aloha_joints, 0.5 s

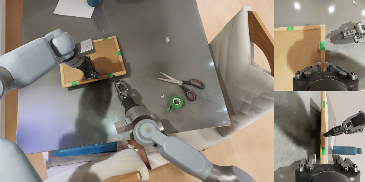R joints -22 75 -41 96 -50 -31 -22, 542 207 68, 73 59 -33, 29 17 94, 45. L joints 114 50 -50 -82 -79 19 43, 546 282 67, 12 -28 -95, -90 -44 2, 13. Camera 105 21 1110, 36 8 -93, 21 -98 0
[1.996, 0.880, -0.881, -1.426, -1.383, 0.334, 0.742, 0.13, -0.383, 1.307, -0.710, 1.676, -0.877, -0.533, -0.389, 0.43]

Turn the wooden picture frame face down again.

[1.996, 0.881, -0.887, -1.423, -1.383, 0.330, 0.738, 0.00, -0.383, 1.307, -0.710, 1.676, -0.877, -0.533, -0.389, 0.42]
